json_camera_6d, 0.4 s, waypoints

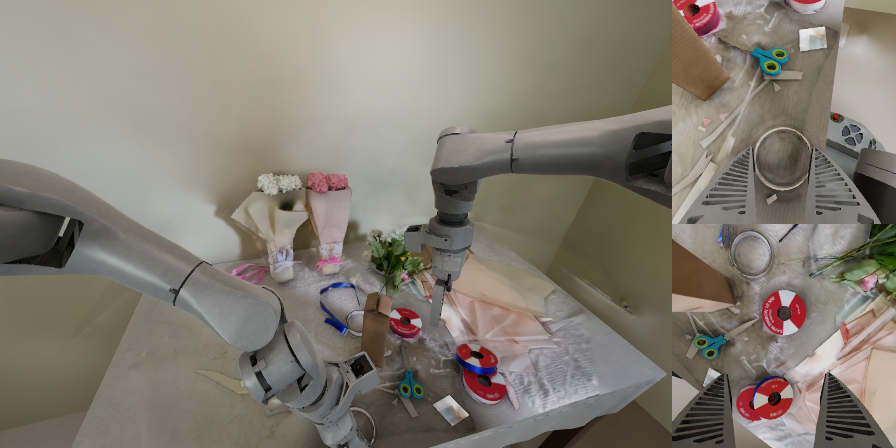R 261 199 671, 10 88 46, 53 -44 72, 119. L 39 412 552, 32 72 62, 43 47 -77, 75. Base. Camera 667, -1 -85 -52
{"right": {"position": [0.261, 0.199, 0.671], "rotation": [-0.843, -0.173, 0.509, 0.528, -0.443, 0.724], "gripper": 0.119}, "left": {"position": [0.039, 0.412, 0.552], "rotation": [0.845, -0.511, 0.158, 0.428, 0.470, -0.772], "gripper": 0.075}, "base": [0.000, 0.000, 0.000]}

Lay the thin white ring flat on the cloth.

{"right": {"position": [0.261, 0.200, 0.671], "rotation": [-0.843, -0.173, 0.509, 0.528, -0.442, 0.725], "gripper": 0.119}, "left": {"position": [0.031, 0.373, 0.540], "rotation": [0.847, -0.508, 0.159, 0.425, 0.465, -0.777], "gripper": 0.069}, "base": [0.000, 0.000, 0.000]}
